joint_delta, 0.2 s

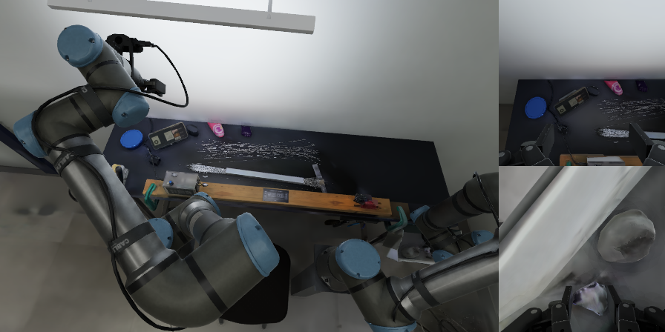R joints -150 -135 -126 -5 95 169, 148 -779 -178, 10 0 -99, 74 66 8, 43. L joints -46 -54 -109 -85 72 39, 378 365 426, 49 0 -87, 1 -100 1, 88. Camera -176 13 1028, 48 3 -87, 9 -100 2

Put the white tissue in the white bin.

R500489502509500500465
